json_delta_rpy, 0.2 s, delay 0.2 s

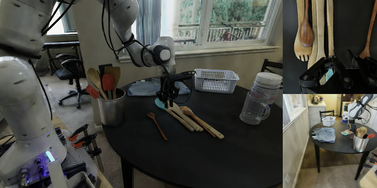R 575 -124 67, -8 -20 -98, -96 29 2, 29. Camera -2 -561 503, 59 67 -46, 74 -67 -2

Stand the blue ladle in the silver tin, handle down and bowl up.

{"arm": {"position": {"x": 0.9, "y": -0.4, "z": -3.0}, "rotation": {"roll": 0.0, "pitch": 0.2, "yaw": 0.2}}}
